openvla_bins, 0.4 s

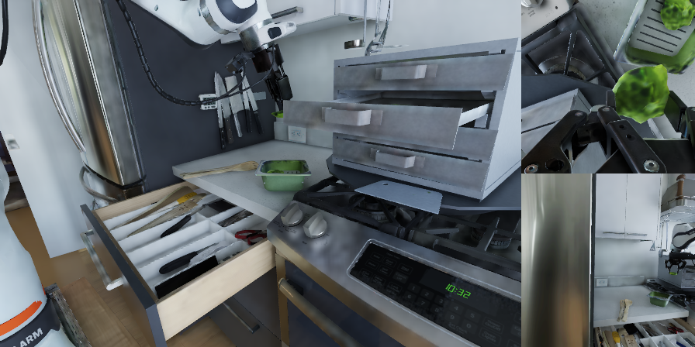R 70 -170 726, 38 85 37, -21 -31 93, 50. Camera 339, -7 -94 -33

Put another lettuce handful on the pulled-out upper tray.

143 105 69 129 113 118 145
